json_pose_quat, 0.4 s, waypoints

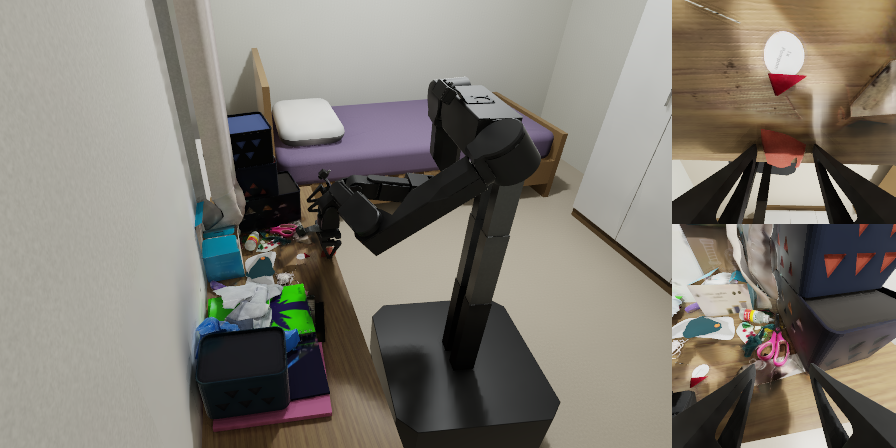R 444 -227 99, 92 1 -38, 1 -100 -1, 60. L 401 -74 12, 4 0 -100, 15 -99 0, 63. Camera 496 1074 904, -9 -82 -56, -99 11 0
{"right": {"position": [0.444, -0.227, 0.099], "rotation": [0.004, -0.831, -0.001, -0.556], "gripper": 0.060}, "left": {"position": [0.401, -0.074, 0.012], "rotation": [0.000, 0.997, 0.075, 0.020], "gripper": 0.063}}

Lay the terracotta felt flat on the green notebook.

{"right": {"gripper": 0.061}, "left": {"position": [0.401, -0.074, 0.009], "rotation": [0.003, 0.997, 0.082, 0.017], "gripper": 0.062}}
